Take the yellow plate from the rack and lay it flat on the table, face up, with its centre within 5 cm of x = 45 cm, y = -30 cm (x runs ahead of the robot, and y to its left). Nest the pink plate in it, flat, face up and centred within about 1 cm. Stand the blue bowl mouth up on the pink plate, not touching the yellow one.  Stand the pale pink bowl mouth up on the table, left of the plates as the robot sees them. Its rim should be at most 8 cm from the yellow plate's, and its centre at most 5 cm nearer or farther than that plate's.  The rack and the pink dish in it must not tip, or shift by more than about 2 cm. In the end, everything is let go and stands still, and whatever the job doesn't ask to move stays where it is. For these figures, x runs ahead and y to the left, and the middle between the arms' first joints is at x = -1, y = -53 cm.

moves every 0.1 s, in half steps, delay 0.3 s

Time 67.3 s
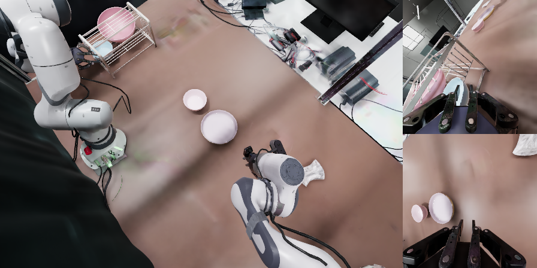C572 R549728297487595527540530414026e558611175 L366743438584550522480564426031e377619385

L496510506
L497510503
L496512501
L497510499
L497508499500500500469
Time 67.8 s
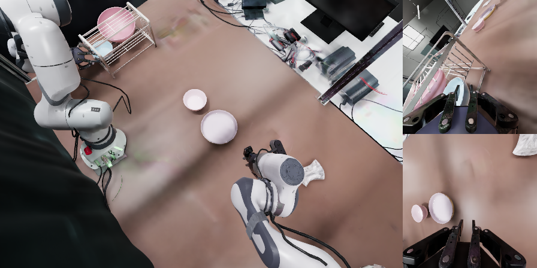C572 R549728297487595527540530414026e558611175 L366743439583550523481565426031e377619385

L498504501500500500469
L499500503500500500470
L499496503500502500485
L501496502500502500495
L501496502500502500495
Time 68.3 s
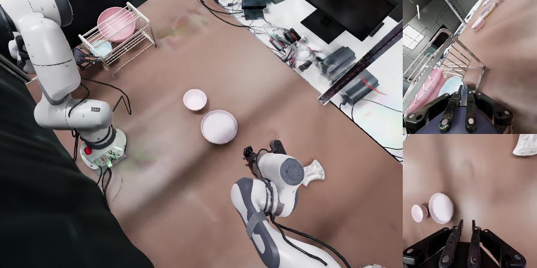C572 R549728297487595527540530414026e558611175 L366745439583550523481565426006e377620386

L501496502500502500495
hold
hold
hold
hold
L501498496
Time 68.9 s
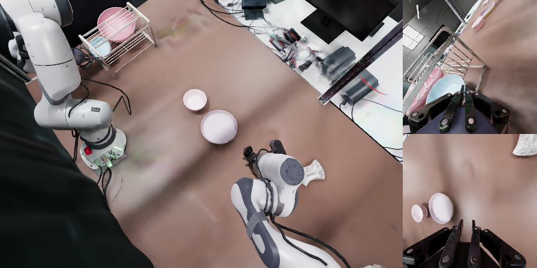C572 R549728297487595527540530414026e558611175 L366745439583551523481565427006e377620386

L501498496
L501498496
L501498496
L501498496
L501498496
L501500497
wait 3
L499500498502500506495
L497502499506498511495
L497502497508498516495
L499502496511498520495
L502498495513496521495
L502492495516494522495
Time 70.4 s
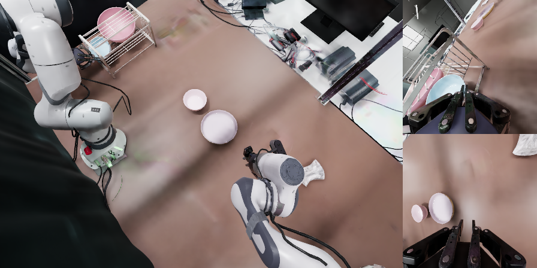C572 R549728297487595527540530414026e558611175 L365745439582552522478565427006e378619386

L504488494516492522495
L504488494516492522495
L507488496518492521495
L505488496518492521495
L505488496518490521495
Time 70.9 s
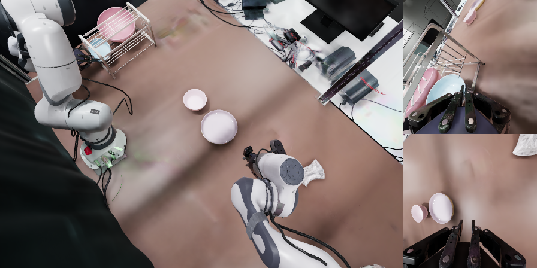C572 R549728297487595527540530414026e558611175 L364747438576561524469565431006e382616383

L504488499520490521495
L506488498520490521495
L506488498520490521495
L503488497518490521495
L503488497517490519495
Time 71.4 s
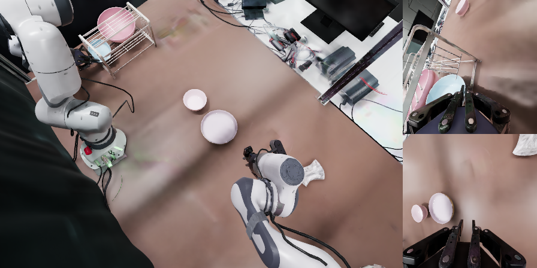C572 R549728297487595527540530414026e558611175 L363747437568568528461566436006e384611377

L503488497517490519495
L502488495519490519495
L502486495520490521495
L502486493518490521495
L504486492517492519495
